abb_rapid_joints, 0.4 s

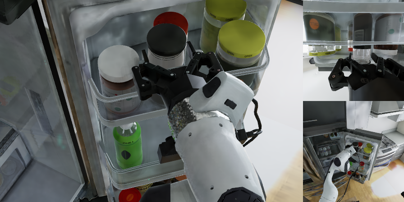R joints -33 -33 -7 -106 -12 150 8, 381 -357 735, 70 -68 -23, 70 72 0, 78. Camera 128 88 1329, 30 -47 -83, -84 -54 0
MoveAbsJ [-33.1,-33.2,-6.7,-105.7,-11.8,149.7,7.8], vmax, fine, tool0;
g_MoveTo 77.6;

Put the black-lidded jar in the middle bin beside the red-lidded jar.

MoveAbsJ [-32.7,-32.0,-7.0,-104.3,-11.7,150.3,7.6], vmax, fine, tool0;
g_MoveTo 77.1;
